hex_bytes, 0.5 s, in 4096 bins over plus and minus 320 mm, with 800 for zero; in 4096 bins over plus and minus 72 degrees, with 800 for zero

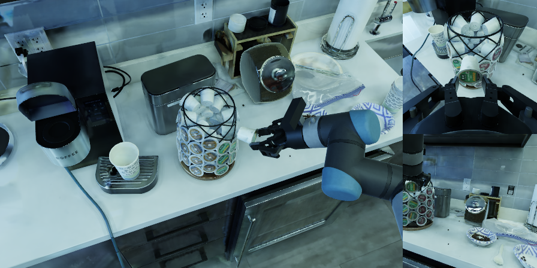R 160 743 518, -66 66 35, 47 1 88, 44. Camera 982, 0 81 58, 100 0 0

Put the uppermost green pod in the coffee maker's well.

8068037F5800800800F25
